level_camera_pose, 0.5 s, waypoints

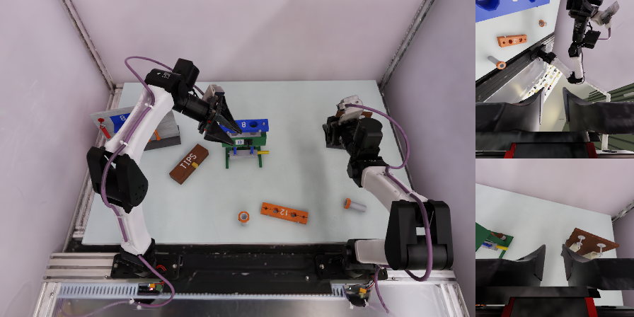R 287 775 585, -24 25 94, 96 -8 27, 37. L -21 651 459, 87 47 -18, 50 -84 23, 38. Camera 960, -1 86 51, 100 1 0
R572694396476525594596492527037 L495663365587547482550416523038

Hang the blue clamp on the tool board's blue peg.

R558687393442541570573489567038 L495662365586547482550416523038
